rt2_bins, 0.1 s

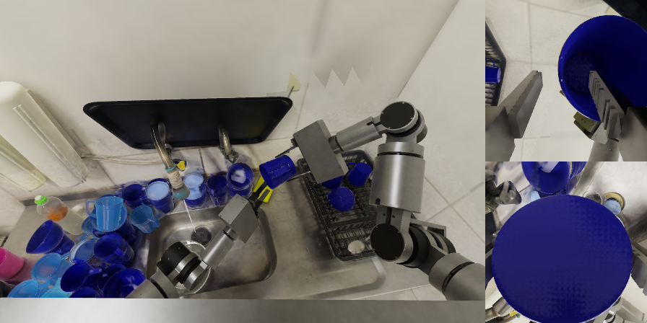R 477 -127 448, 14 66 -73, -73 -43 -53, 69. L 428 -68 403, 77 -61 19, -3 25 97, 33. Base. Camera 81 -2 923, 66 0 -75, 1 -100 0

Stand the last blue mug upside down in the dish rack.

0 128 128 128 128 128 128 86 126 130 130 128 128 128 150 128 128 128
